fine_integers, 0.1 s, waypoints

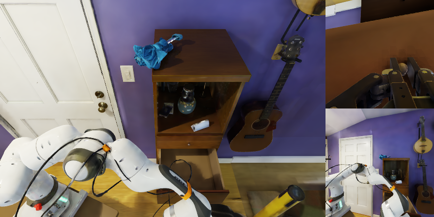R 654 254 -596, -10 70 -71, -99 -13 1, 16. Camera 624 -75 401, -26 64 -72, 92 38 0
65445,25418,-59598,-18884,16729,7872,1613

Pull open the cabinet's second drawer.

66808,22557,-59501,-18951,16531,7872,12
